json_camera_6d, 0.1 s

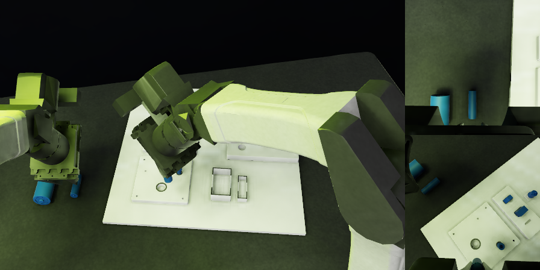R -64 66 781, -39 26 88, 69 -54 47, 13. L -255 87 801, 0 23 97, 100 -1 1, 25. Camera 717, 0 -66 -75
{"right": {"position": [-0.064, 0.066, 0.781], "rotation": [-0.602, -0.798, -0.031, 0.695, -0.543, 0.472], "gripper": 0.013}, "left": {"position": [-0.255, 0.087, 0.801], "rotation": [-0.015, -0.972, 0.234, 1.000, -0.014, 0.006], "gripper": 0.025}}

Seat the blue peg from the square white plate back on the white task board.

{"right": {"position": [-0.078, 0.071, 0.798], "rotation": [-0.590, -0.805, -0.063, 0.689, -0.543, 0.480], "gripper": 0.000}, "left": {"position": [-0.255, 0.087, 0.801], "rotation": [-0.015, -0.972, 0.234, 1.000, -0.014, 0.006], "gripper": 0.025}}
